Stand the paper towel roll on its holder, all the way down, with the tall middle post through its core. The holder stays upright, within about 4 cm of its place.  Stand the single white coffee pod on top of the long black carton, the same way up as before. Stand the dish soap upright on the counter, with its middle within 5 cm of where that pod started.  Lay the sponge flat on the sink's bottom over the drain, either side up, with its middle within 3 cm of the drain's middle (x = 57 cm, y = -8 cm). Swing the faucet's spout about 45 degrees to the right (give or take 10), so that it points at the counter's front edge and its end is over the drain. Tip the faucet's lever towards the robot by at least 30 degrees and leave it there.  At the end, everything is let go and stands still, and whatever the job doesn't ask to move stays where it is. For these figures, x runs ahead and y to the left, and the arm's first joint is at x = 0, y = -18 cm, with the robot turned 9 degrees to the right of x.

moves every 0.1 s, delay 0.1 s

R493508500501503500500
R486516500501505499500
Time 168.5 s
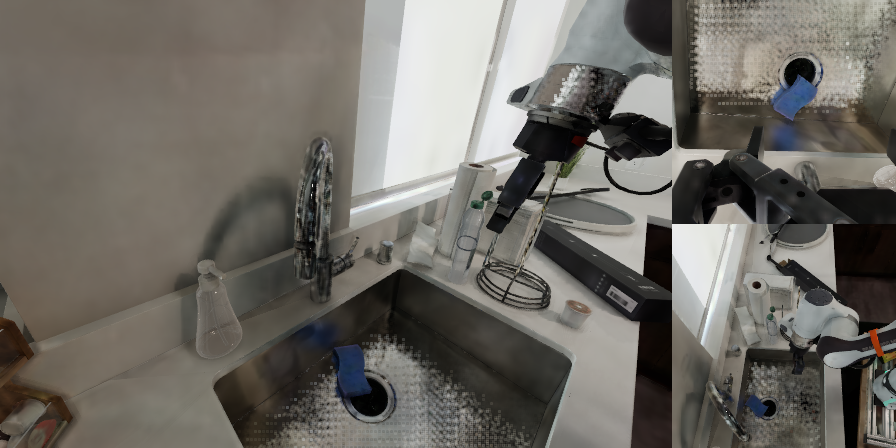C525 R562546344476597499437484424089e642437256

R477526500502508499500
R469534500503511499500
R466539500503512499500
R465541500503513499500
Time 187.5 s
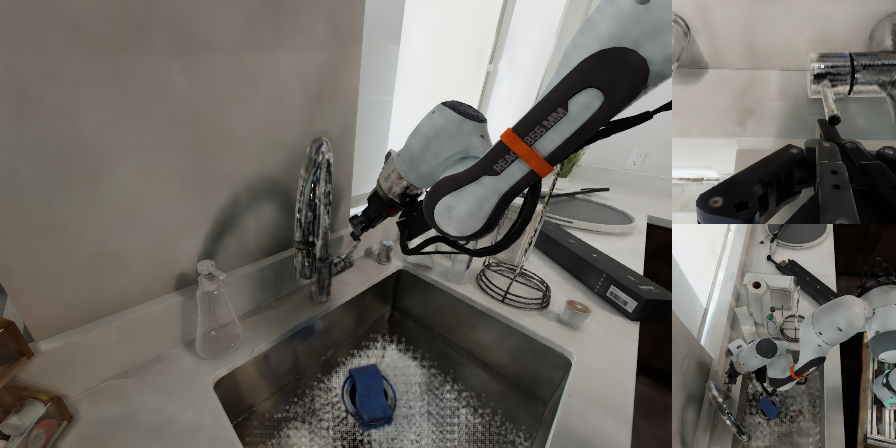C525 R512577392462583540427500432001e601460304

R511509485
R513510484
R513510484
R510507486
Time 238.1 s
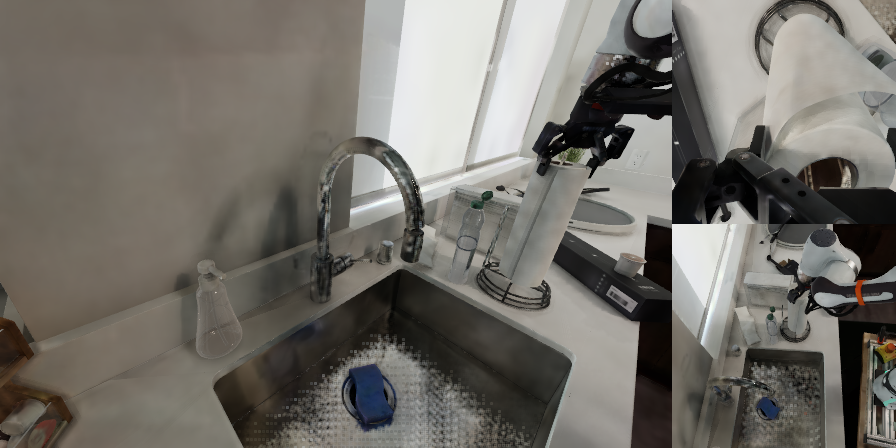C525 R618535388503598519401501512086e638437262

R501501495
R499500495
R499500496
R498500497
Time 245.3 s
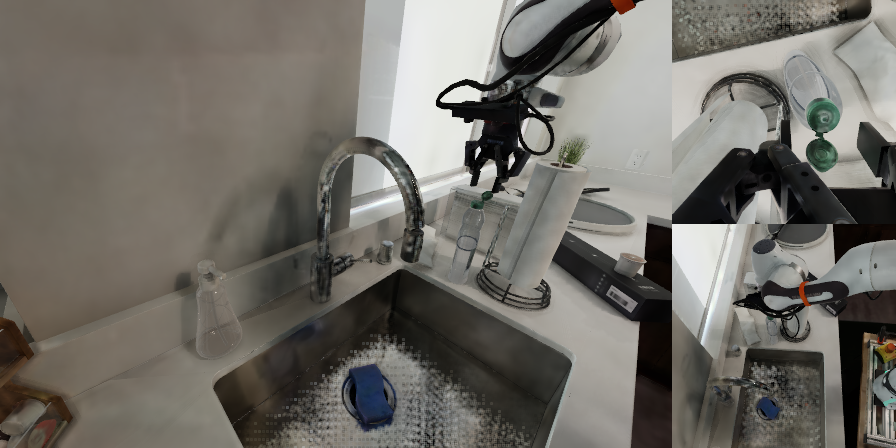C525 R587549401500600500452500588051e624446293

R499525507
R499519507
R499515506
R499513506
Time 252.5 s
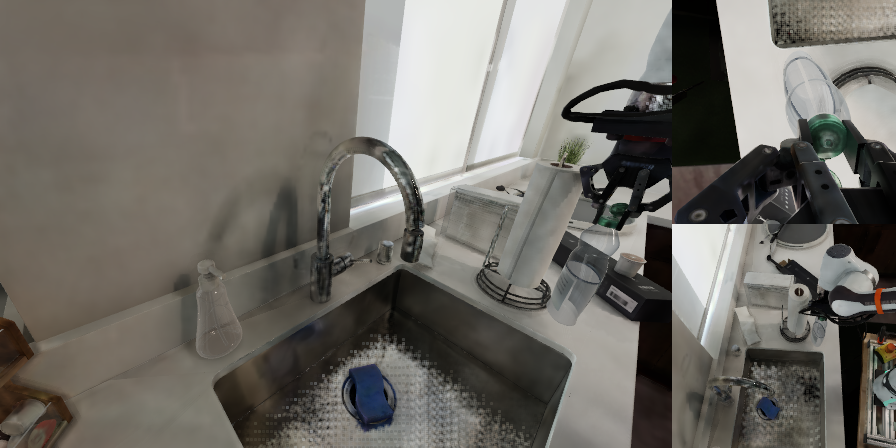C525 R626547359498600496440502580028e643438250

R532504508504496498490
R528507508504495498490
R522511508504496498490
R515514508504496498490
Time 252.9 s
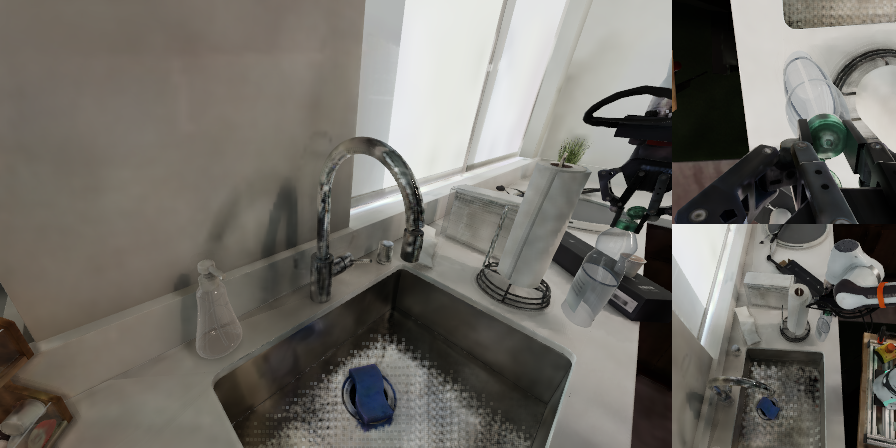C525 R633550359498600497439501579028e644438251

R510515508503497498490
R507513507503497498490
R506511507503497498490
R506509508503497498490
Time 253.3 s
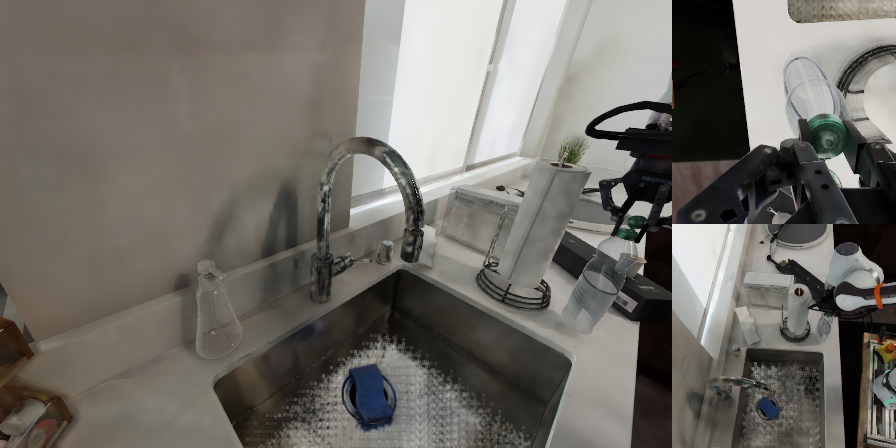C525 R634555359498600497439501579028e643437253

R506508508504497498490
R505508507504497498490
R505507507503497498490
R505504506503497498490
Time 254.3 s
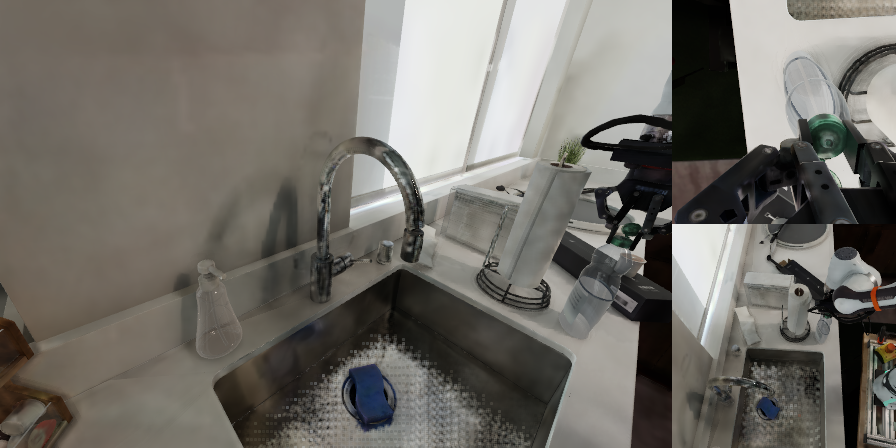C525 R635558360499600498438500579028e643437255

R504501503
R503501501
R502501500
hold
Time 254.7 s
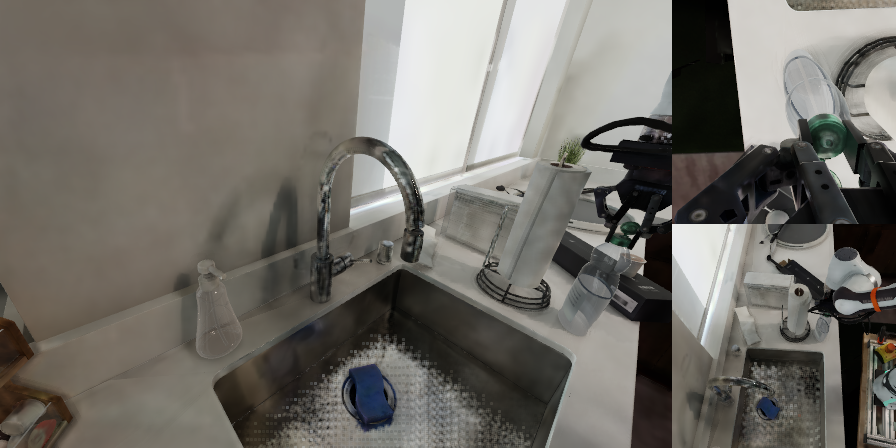C525 R635558361500600500437500578028e643437255

hold
hold
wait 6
R500501498499500500534
R500501498499500500534
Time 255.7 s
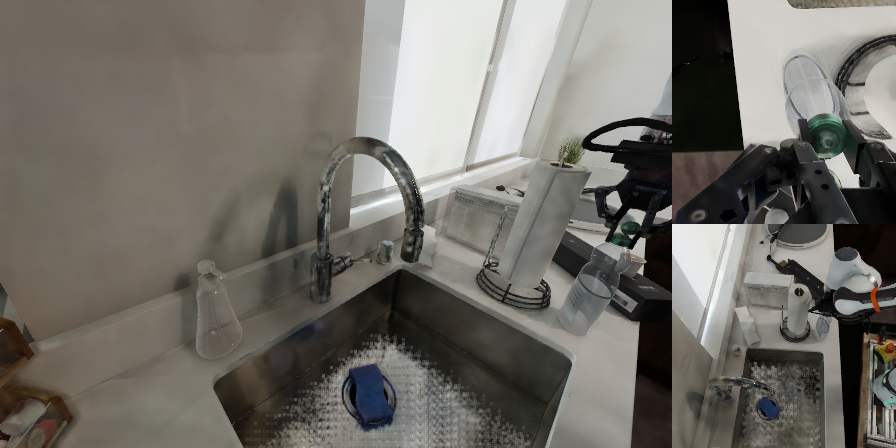C525 R636558362500600500437500578028e643437255

R500501498499500500534
R499499500500500500526
R498497502500500500517
R498497503500500500508
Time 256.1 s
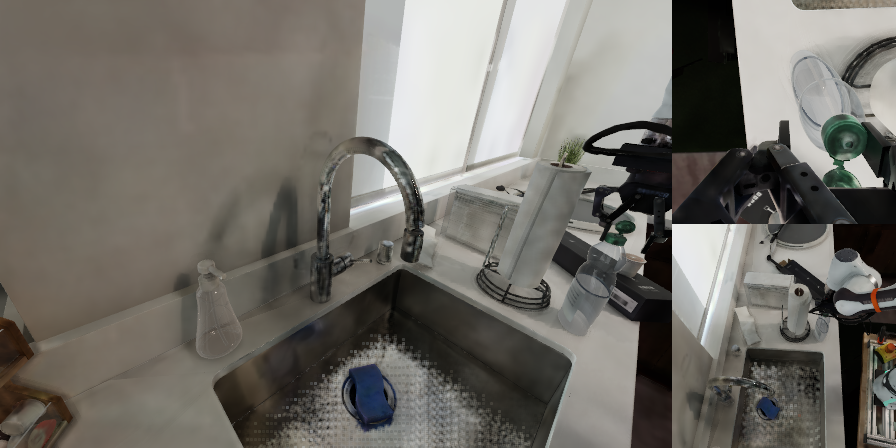C525 R636559360500600500437501578063e643437255

R498497502
R498497502
R498497502
R498497502
R498497501
R498498500
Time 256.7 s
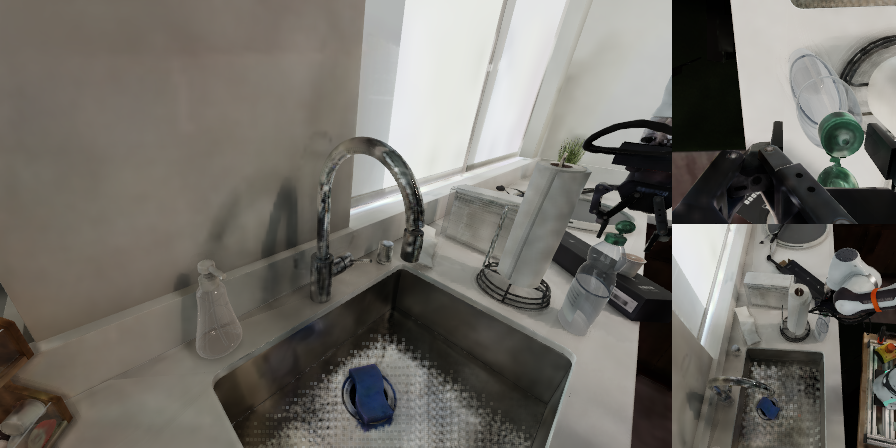C525 R636558361500600500437500578063e643437255

hold
R499492499
R499484498
R499466498
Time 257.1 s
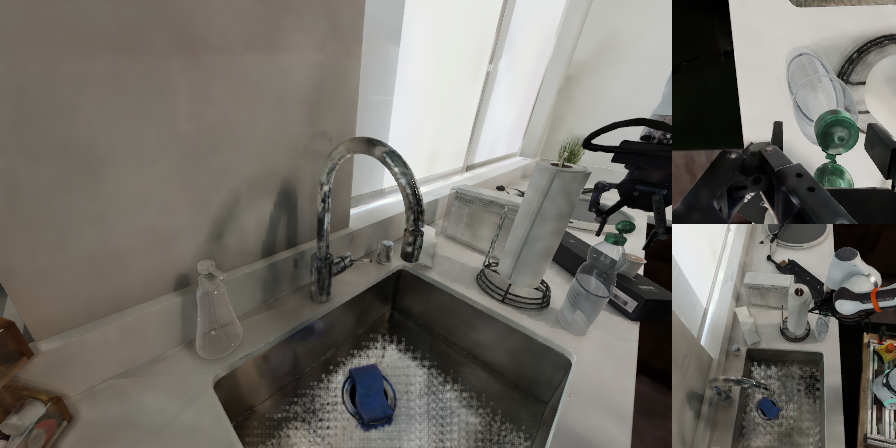C525 R636557362501600500437500578063e643437254

R499452497
R499442496
R500439495
R500450495
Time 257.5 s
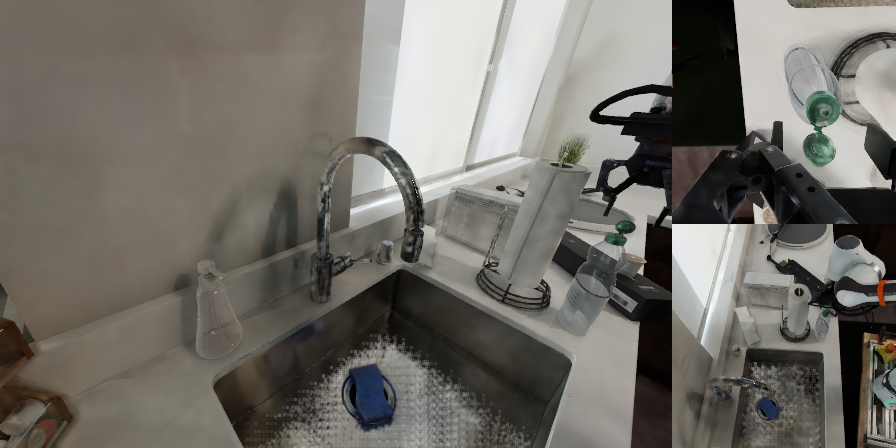C525 R636542362501600500436500577063e644438249

R500462495
R499479495
R499491496
R499498496
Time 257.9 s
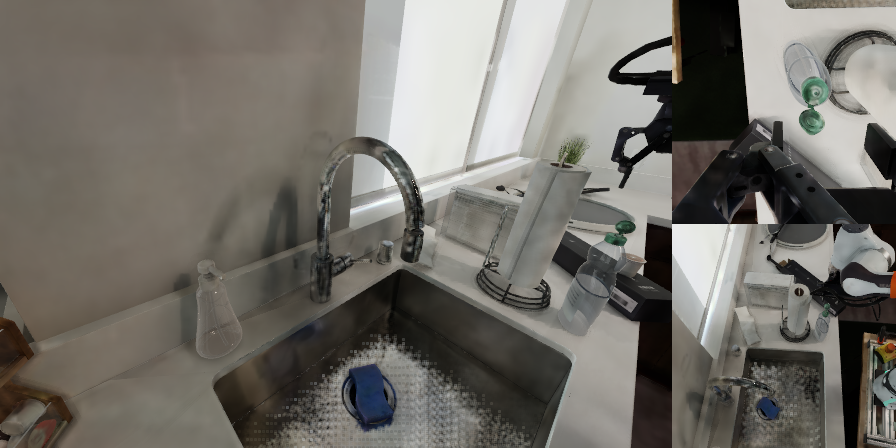C525 R636532362501600501436499577063e645439244

R499501496
R499501496
R499501497
R499501498
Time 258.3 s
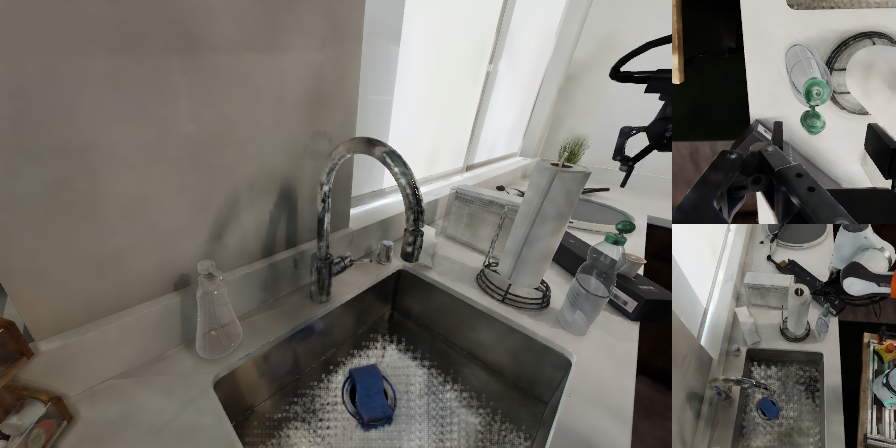C525 R636533361501600500436500577063e645439244

hold
hold
hold
hold
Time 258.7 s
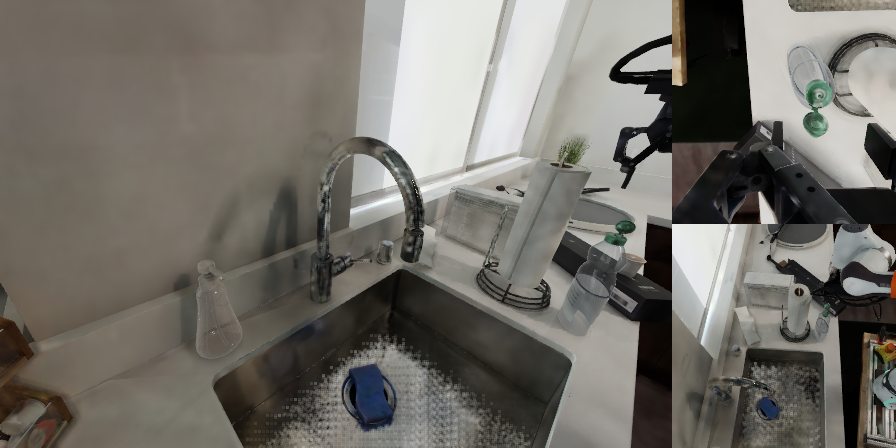C525 R636533361501600500437501578063e645439244

hold
hold
hold
hold
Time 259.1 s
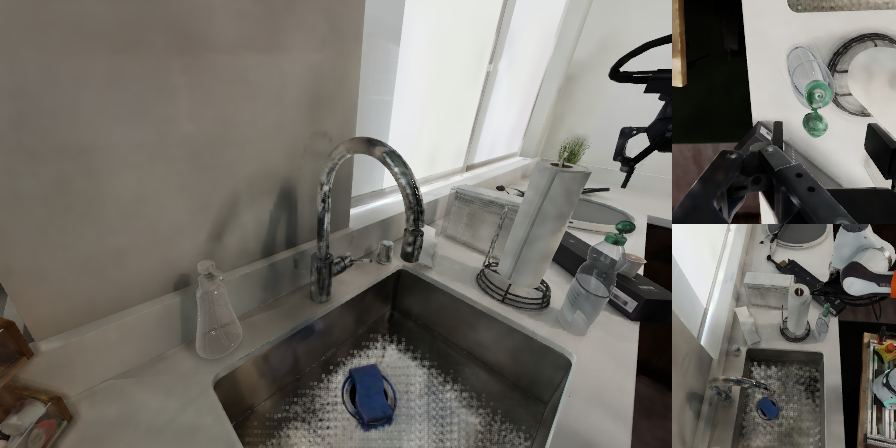C525 R636533361500600500437500578063e645439244

hold
hold
hold
hold
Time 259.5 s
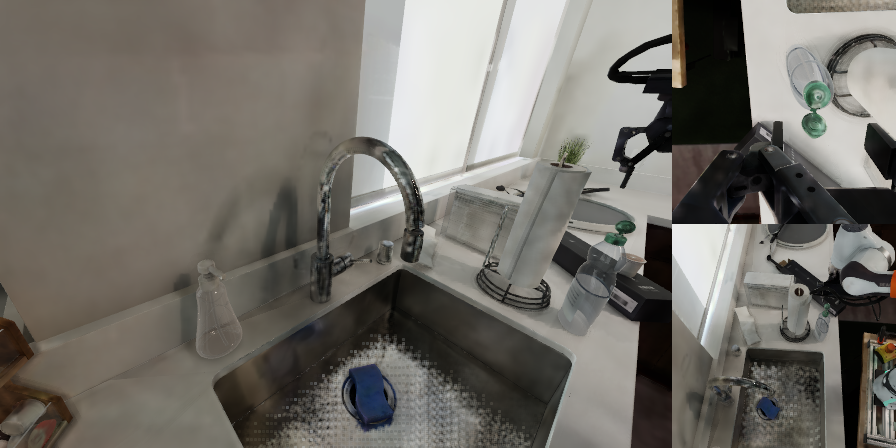C525 R636533361500600500437501578063e645439245

hold
hold
hold
hold
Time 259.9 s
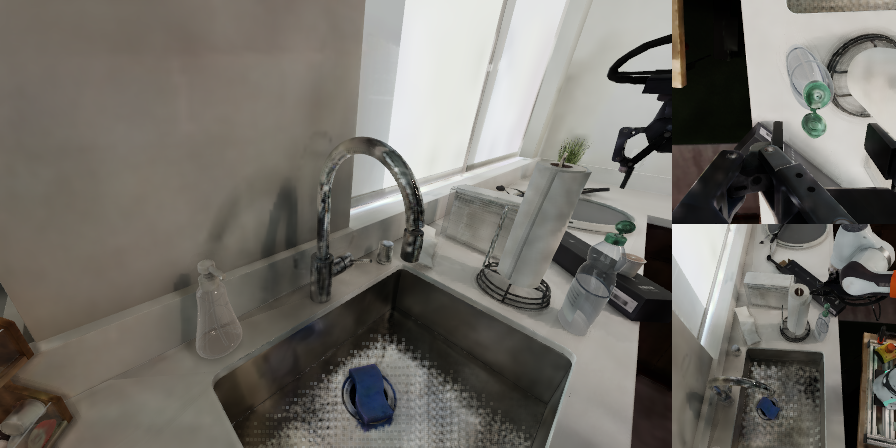C525 R636533361500600499437501578063e645439245

done
